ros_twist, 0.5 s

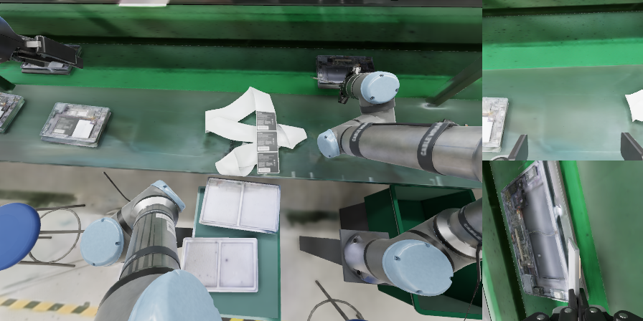R 619 -325 106, 66 -9 -74, -72 21 -66, 5. L 370 441 431, 48 0 -88, -2 -100 -1, 87. Camera 51 15 753, 33 6 -94, 7 -100 -4

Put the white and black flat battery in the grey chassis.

right_twist: {linear: {x: 0.116, y: -0.139, z: -0.022}, angular: {x: -0.15, y: -0.32, z: 0.23}}
right_gripper: {position: 0.000}
left_twist: {linear: {x: 0.000, y: 0.000, z: 0.000}, angular: {x: 0.00, y: 0.00, z: 0.00}}
left_gripper: {position: 0.087}
